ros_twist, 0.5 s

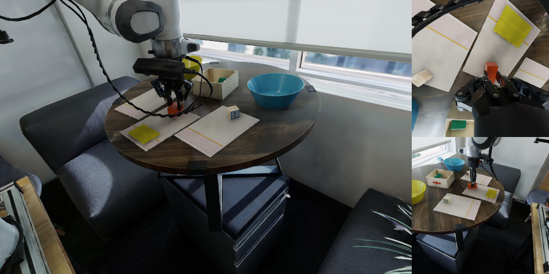R 580 -25 39, -5 8 -100, -49 87 9, 30. Camera 232 -584 382, 51 62 -60, 71 -69 -11

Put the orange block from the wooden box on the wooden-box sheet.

twist: {linear: {x: 0.000, y: 0.000, z: 0.000}, angular: {x: 0.00, y: 0.00, z: 0.00}}
gripper: {position: 0.060}
